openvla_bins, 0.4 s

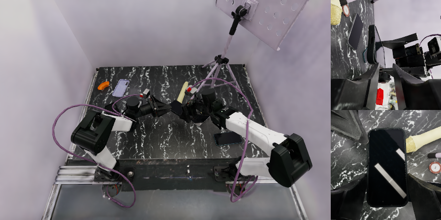R 106 9 819, -65 -12 75, 67 -56 49, 75. L 16 -12 821, 90 -33 28, 7 -53 -84, 25. Camera 851, -2 -51 -86

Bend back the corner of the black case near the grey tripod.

128 128 128 128 128 128 97 128 126 124 134 131 129 69
